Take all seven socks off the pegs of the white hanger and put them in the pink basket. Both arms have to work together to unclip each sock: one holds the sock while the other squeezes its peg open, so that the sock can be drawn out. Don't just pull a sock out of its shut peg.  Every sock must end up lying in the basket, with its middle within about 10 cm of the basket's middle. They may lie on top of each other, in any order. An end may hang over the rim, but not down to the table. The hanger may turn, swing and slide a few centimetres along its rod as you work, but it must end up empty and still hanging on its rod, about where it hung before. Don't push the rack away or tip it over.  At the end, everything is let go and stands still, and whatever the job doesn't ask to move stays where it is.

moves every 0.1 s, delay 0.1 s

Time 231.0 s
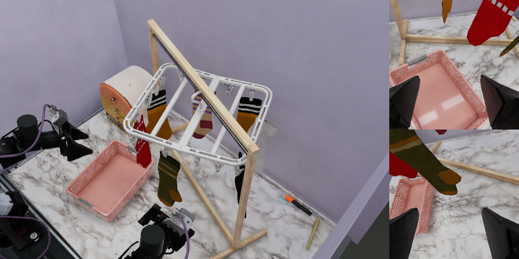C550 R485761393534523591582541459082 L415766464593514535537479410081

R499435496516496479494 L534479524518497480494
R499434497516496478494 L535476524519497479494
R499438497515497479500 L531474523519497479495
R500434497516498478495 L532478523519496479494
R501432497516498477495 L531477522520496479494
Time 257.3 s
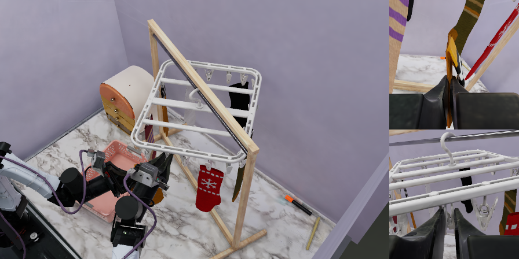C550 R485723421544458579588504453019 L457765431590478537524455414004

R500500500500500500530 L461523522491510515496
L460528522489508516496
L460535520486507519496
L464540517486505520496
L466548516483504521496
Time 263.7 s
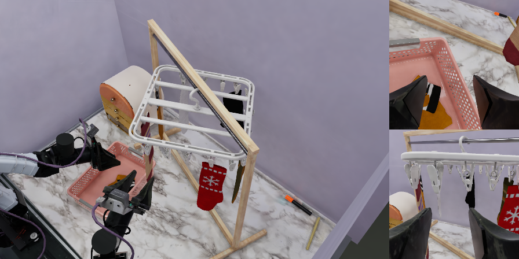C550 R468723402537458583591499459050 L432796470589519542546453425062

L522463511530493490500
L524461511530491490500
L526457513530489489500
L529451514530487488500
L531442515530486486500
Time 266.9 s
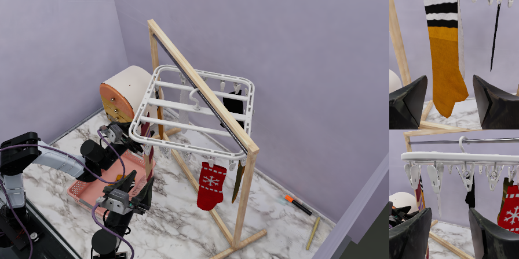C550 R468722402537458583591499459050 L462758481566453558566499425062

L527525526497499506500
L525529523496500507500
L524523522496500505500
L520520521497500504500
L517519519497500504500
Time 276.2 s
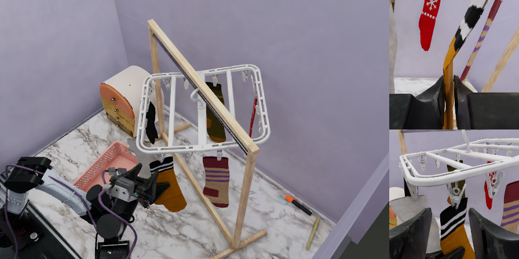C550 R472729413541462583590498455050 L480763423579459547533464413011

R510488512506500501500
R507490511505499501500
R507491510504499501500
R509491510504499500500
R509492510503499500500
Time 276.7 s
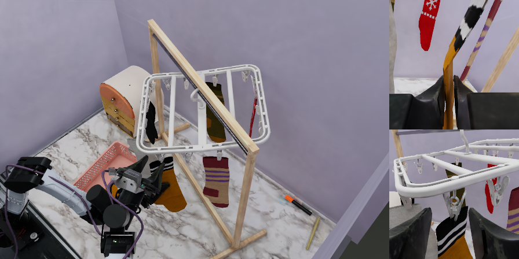C550 R475728419541460582589500455050 L480763422579459546533464413011

R507494508
R506493507
R506493507503500501500
R507493507
R506494505
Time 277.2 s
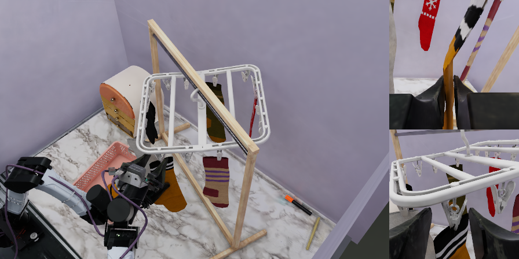C550 R476728423541460582590500456050 L480763422579459546533464413011

R506494502
R505494499
R504493498
R504494499
R504495499
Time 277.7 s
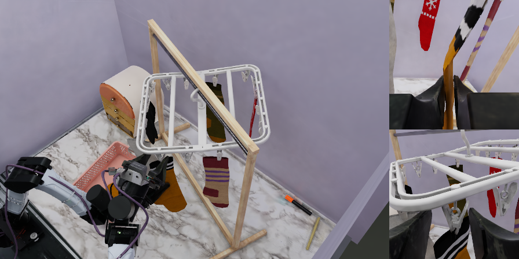C550 R477728424541460582590500456050 L480763422579459546533464413011

R504495499
R503495499
R501495499
R500496498
R501496498
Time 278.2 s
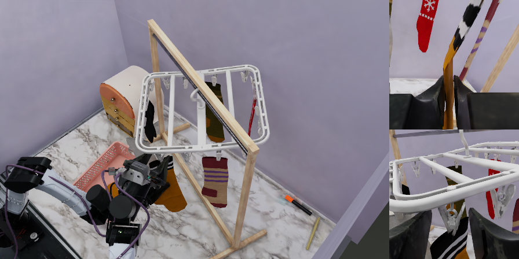C550 R478727424541460582590501456050 L480763422579459546532464412011

R501497498
R501497498
R501498498
R501498498
R501498498
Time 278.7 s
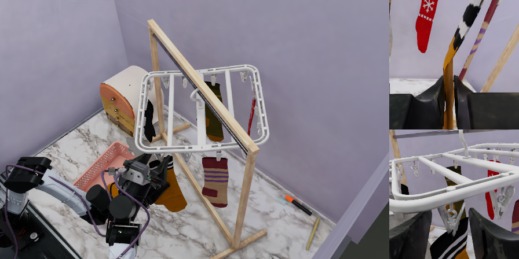C550 R478727424541460582590501456050 L480763422579459546532464412011

R500498498
R500498499
R500498499
hold
hold
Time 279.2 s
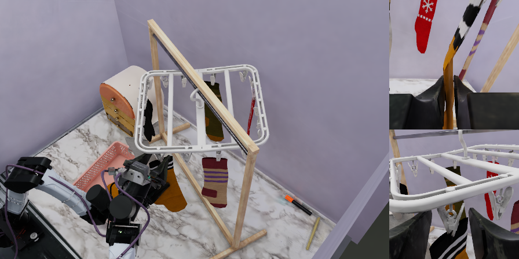C550 R478727424541459582590501456050 L480763422579459546532464412011

hold
hold
hold
hold
hold
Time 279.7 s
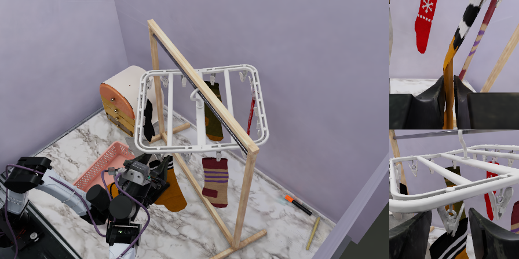C550 R478727424541459582590501456050 L480763422579459546532464412011

hold
hold
hold
hold
hold
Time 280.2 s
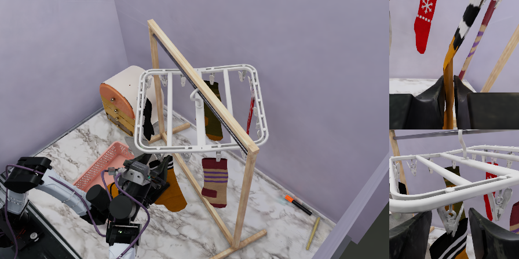C550 R478727424541459581590501456050 L480763422579459546532464413011

R500500499500500500460
R500500499500500500460
R500500499500500500470
R498504502498499499494 L499498499
R499510504497499500495 L498496499
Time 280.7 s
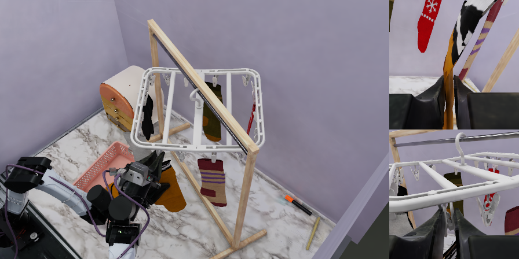C550 R478724423541456580589503455013 L480764423579461547534465413011

R499512505496499500495 L498495499
R499512505496499500490 L498496499
R499512505496499500490 L498495499
R499512504496499500490 L498496499
R499512504496499500490 L499496499
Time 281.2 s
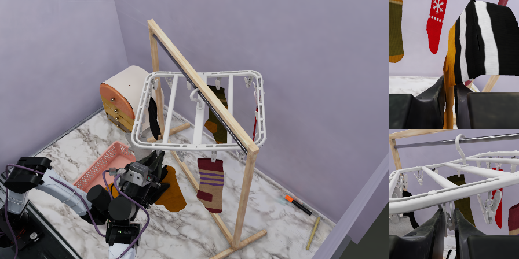C550 R478723422542456580589503455013 L480764423579460547534464413011

R499511504496499500490 L499497499
R499510504497499499490
R498506503
R498503502
R497500502
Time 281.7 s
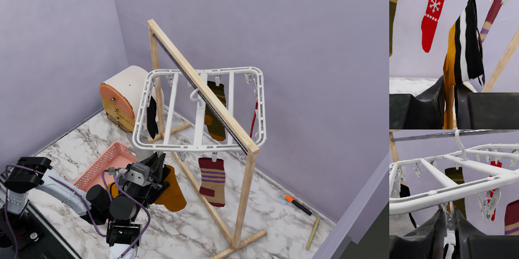C550 R479726423542458581589502455013 L480763423578459547533464413011

R498500501
hold
hold
hold
hold
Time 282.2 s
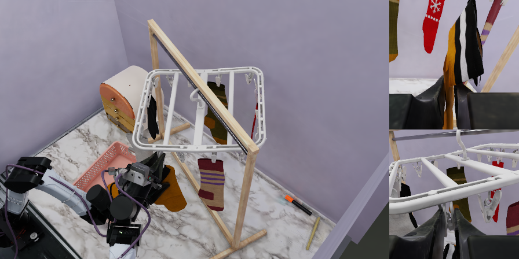C550 R479726423541458581590501455013 L480763422579459546533464413011

hold
hold
hold
hold
hold
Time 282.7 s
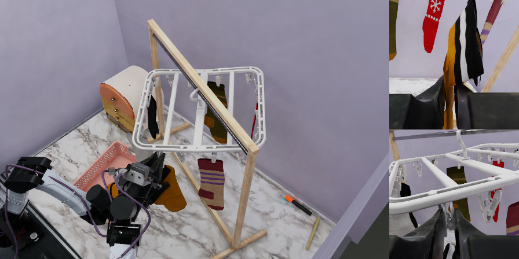C550 R479727423541459581590501456013 L480763422579459546533464413011

hold
L489510497498501503490
L479520493496502506490
L473523492494502507490
L464506494492504504490
L458493500490504502490
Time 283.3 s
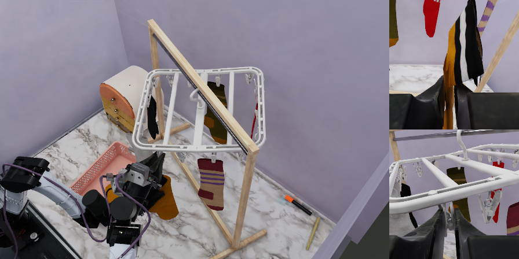C550 R478726423541458581590501456013 L474774419585468543532467411011

L452489505489505503490
L466488504491504501490
L469494507491505503490
L470503509492506506490
L463511512493508510490
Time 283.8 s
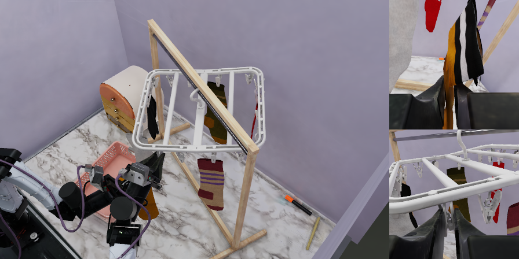C550 R478726423541458581590501456013 L458770420588475539527459413011

L472504510494506507490
R500500500500501501538 L473500514493506506490
R500500500500501501538 L473506515493507509490
R501500500500501501533 L467516519493508513490
L474511515494506510490
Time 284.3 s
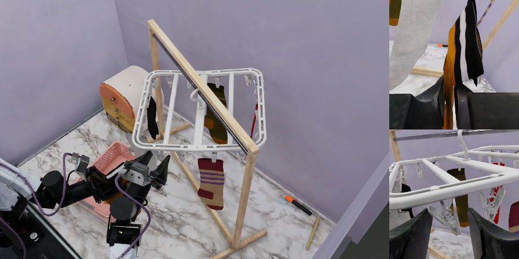C550 R478727424540458581590501456050 L444768426593484534523454414011

R502499499 L479513518492505511490
R502499499 L483522522491504515490
R502499499 L482528529490503518490
R501499499 L483528533487502517490
R501498499 L488528532485503516490
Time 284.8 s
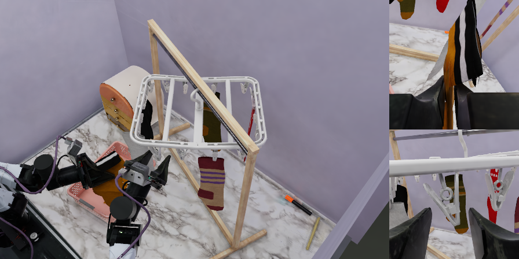C550 R478727423541458581589501455050 L434770437595497533527448419011

L494529530484503515490
R495498488 L495528528483503514490
R489498477 L495523526482502511490
R486498471 L496516522484502508490
R486498464500500499500 L495518521484500507490
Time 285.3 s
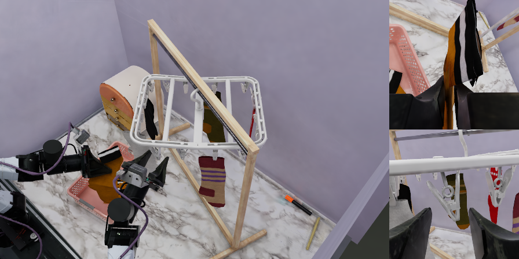C550 R475726420541458581590503456050 L430785451592523532539439431011

R487500464 L495520520484499505490
R488506469496500499500 L496519520485497504490
R488507471495499498500 L498524522484496504490
R489507471494499497500 L499531522484495505490
R488508473494499497500 L499535522484495506490
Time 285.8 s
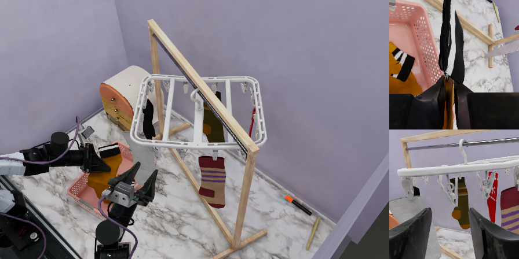C550 R469722405539455580591503458050 L427796459588537529547431445011

R492510483493499497500 L501538522485494505490
R497512494493500497500 L503537522485493504490
R501515502493501498500 L505535522487493503490
R501515506494501498500 L506523519491494501490
R501514506494501498500 L507516517494495499490
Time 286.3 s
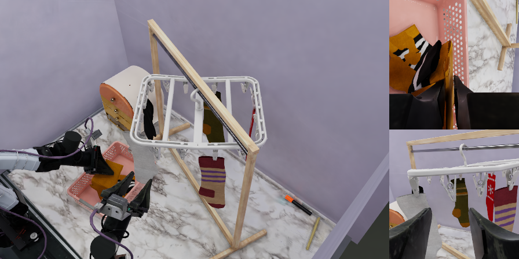C550 R467720399537454581592502460050 L426811465582551526557427462011

R501512505495501499500 L507514515496495499490
R501510504496501499500 L506518515495495500490
R501507502 L503520514495495502490
R501503501 L502517514496495501490
L503509513498496499490
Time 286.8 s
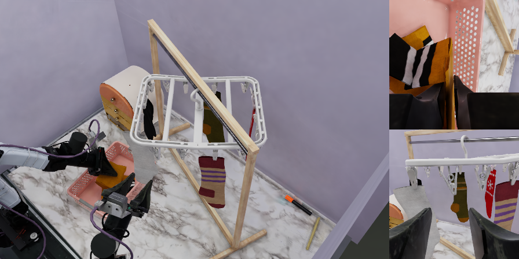C550 R467724400537458583591499459050 L428819468580554525560425471011

R500498499 L505505513499496498490
R500497499 L504505512499496499490
R500497499 L504506512499496499490
R500497499 L504506513499496499490
R500497499 L504503513500496499524
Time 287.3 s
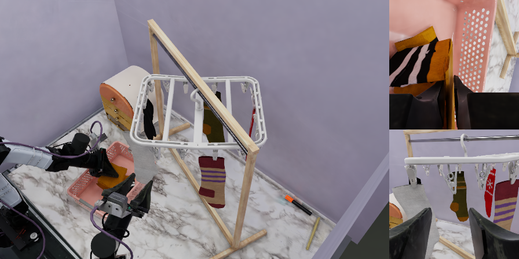C550 R467724401537458583591499459050 L428823469579556525561425475011

R500497499 L504500511501497498524
R500497499 L503497510501497498522
R500497499 L503496510502497498500
R500497499 L503497510502497499500
R500497499 L503498510502498499500
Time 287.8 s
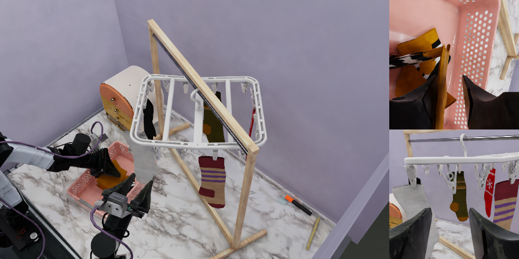C550 R467724401537458583591499459050 L429823470579556525561425476034

R500497499 L502498509501498499500
R500497499 L502497508
R500498499 L503495506
R500497499 L504494504
R500498499 L504495503
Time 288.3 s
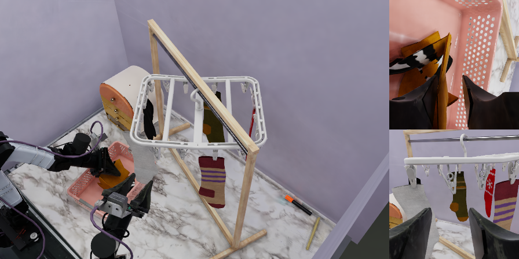C550 R467724400537458583591499459050 L428824471579556526562425477034

L503496503
L501499501
hold
hold
hold
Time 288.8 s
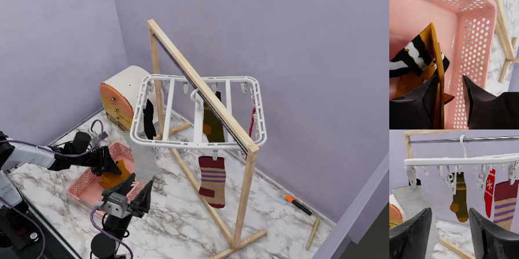C550 R467724400537457583591499459050 L429823472579555526561424476034

hold
hold
hold
hold
hold
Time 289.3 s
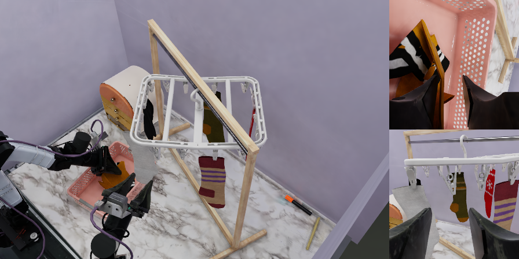C550 R467724400537457583591499459050 L429823472579555526561424476034

hold
hold
hold
hold
hold
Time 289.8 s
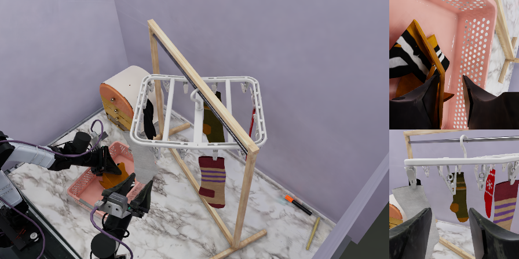C550 R467724400537457583591499459050 L429823472579555526561424476034

L489482493504501500505
L479463486508503500505
L478451485515506500510
L481449487520510499507
L488469492522512501511
L494485497521512503506
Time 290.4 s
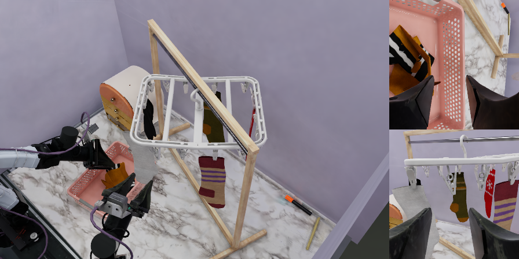C550 R467724400537457583591499459050 L425804469584545531554426461046

L499490500522513501509
L502486501524514497505
L505481503526515493508
L507478505528515491505
L506481506528514490506
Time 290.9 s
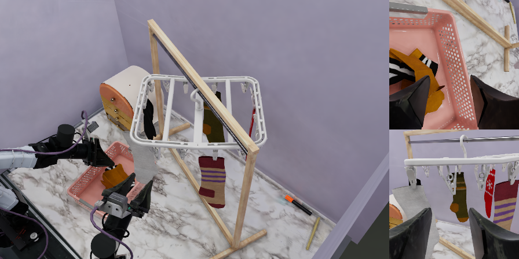C550 R467724400537457583591499459050 L426800471589535530546437437058

L506485505527514490500
L506488505526513490500
L507487505526513489500
L508481506526513488500
L508477506527513487500
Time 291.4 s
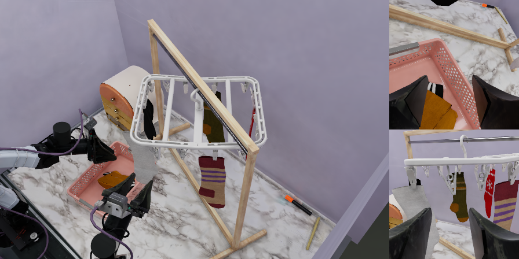C550 R467724400537457583591499459050 L429794474595518526531451419060

L510472508526513486500
L512468509526513485500
L515462512526514483500
L518453515526514481500
L519447517526515480500
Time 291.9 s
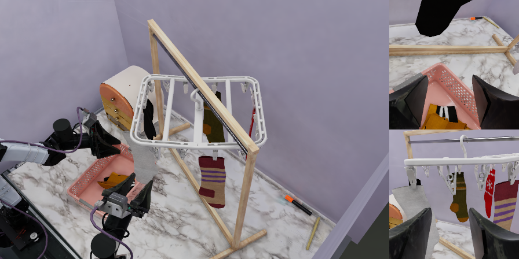C550 R467724400537457583591499459050 L435786480599496514512469406060

L518447516525515479500
L518448516522515479500
L518450515519515479500
L510463507513511485500
L502476500508507490500
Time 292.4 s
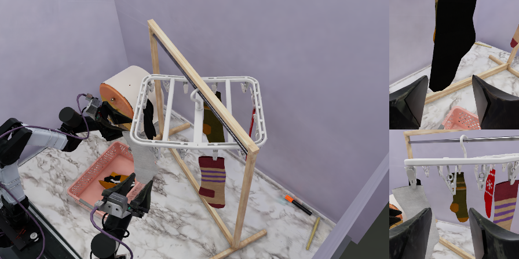C550 R467724400537457583591499459050 L445770490595471494492493401060

L495488494504504496500
L495493496502502498500
L497497499
L497499500
L497499501
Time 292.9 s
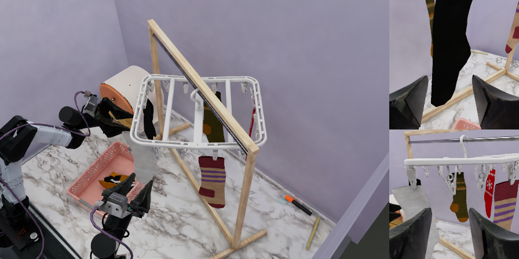C550 R467724400537457583591499459050 L444767488594467490488497401060

L498500501
hold
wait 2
L515499500
L530499500
L542498501
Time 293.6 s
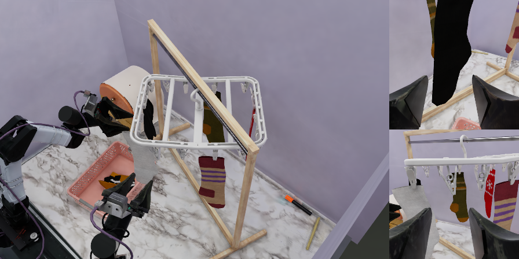C550 R467724400537457583591499459050 L445766489594467489488498401060

L540504503
L536510505498497502500
L531511507498496502500
L528506508499495502500
L526505507499496501500
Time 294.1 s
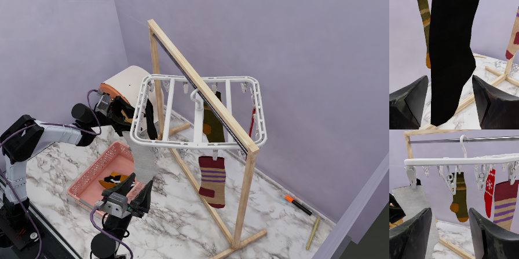C550 R467724400537457583591499459050 L456765487593467486485498401060

L523506505499496501500
L521507504499497501500
L519509505499497502500
L517507505499497502500
L517506505499497501500
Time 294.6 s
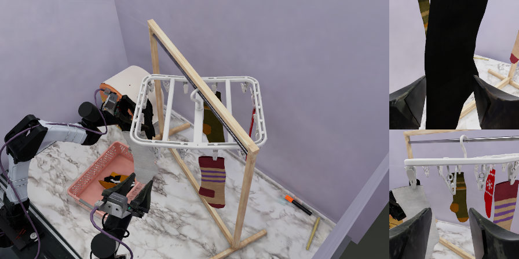C550 R467724400537457583591499459050 L462764487593467487486498401060

L517507504499497501500
L515508504499497501500
L512509504499497501500
L509508504500497501500
L508507504500497501460
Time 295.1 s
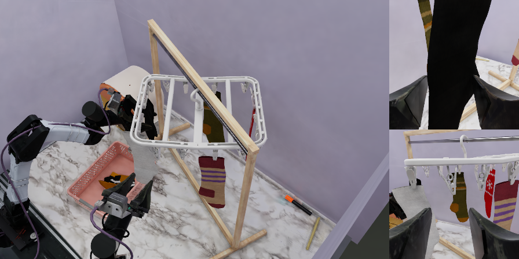C550 R467724400537457583591499459050 L465764487594467488486497401060

L508507504500497501460
L508507503500497501460
L507506503500498501477
L504505502500499501482
L502503502500499500489
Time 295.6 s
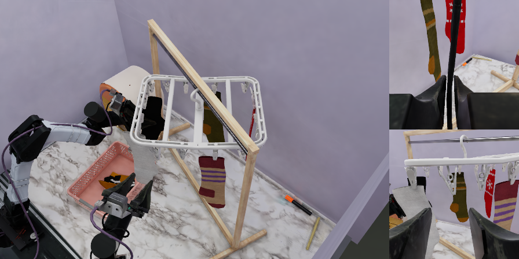C550 R467724400537457583591499459050 L467765488594468490488497401011

L500501501500499500489
L499499500500500500489
hold
hold
hold
